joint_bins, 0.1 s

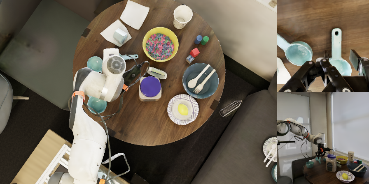R joints 9 2 13 -119 13 124 -68, 514 253 73, 0 21 -98, -99 11 2, 45. Camera 346 -30 1481, 12 8 -99, 55 -83 0

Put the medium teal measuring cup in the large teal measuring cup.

128 128 128 127 129 129 127 132
